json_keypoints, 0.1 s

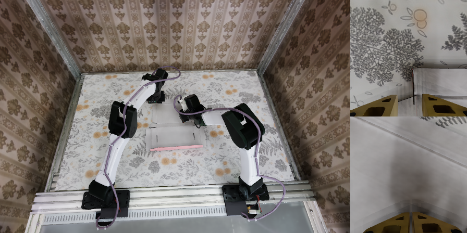R 436 -55 15, 58 33 -74, 49 -87 0, 0. L 505 97 28, 26 7 -96, 3 -100 -6, 16. Camera -146 25 935, 52 -3 -86, -5 -100 1
{"right": {"points": [366.3, -95.3, 103.7, 431.1, -46.5, 14.7, 441.0, -63.9, 14.6]}, "left": {"points": [474.4, 88.5, 143.8, 505.8, 78.8, 27.0, 504.7, 114.3, 29.2]}}

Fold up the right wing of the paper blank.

{"right": {"points": [359.8, -98.5, 86.0, 418.0, -54.2, -9.7, 427.8, -71.6, -9.6]}, "left": {"points": [451.5, 104.0, 162.7, 473.1, 82.3, 45.3, 472.6, 118.2, 44.0]}}
